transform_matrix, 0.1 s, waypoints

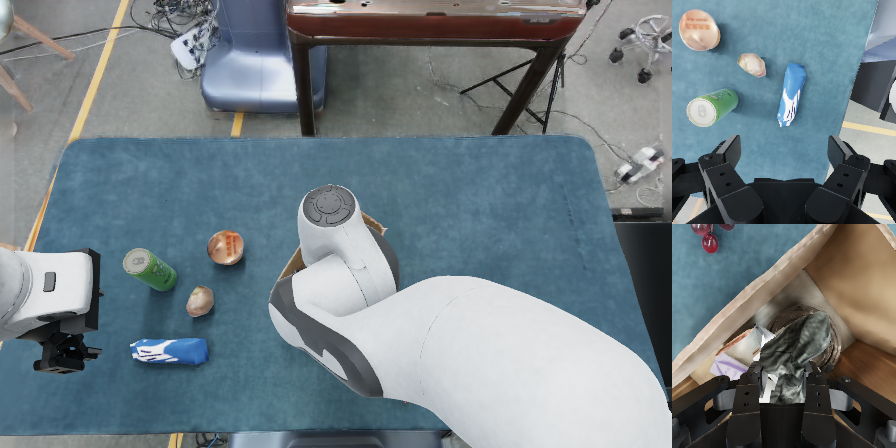R 452 2 101, -3 2 -100, -35 94 3, 29. L 324 334 304, 0 1 -100, -97 -23 0, 77. Camera 245 -16 875, 39 0 -92, 3 -100 1
right matrix: -0.936 -0.349 -0.034 0.452 -0.350 0.937 0.019 0.002 0.025 0.029 -0.999 0.101; gripper: 0.029
left matrix: 0.228 -0.974 0.000 0.324 -0.974 -0.228 0.011 0.334 -0.011 -0.002 -1.000 0.304; gripper: 0.077

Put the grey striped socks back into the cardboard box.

right matrix: -0.932 -0.364 0.002 0.456 -0.364 0.932 0.003 0.000 -0.003 0.002 -1.000 0.091; gripper: 0.000
left matrix: 0.220 -0.975 -0.008 0.324 -0.975 -0.220 0.007 0.333 -0.008 0.006 -1.000 0.304
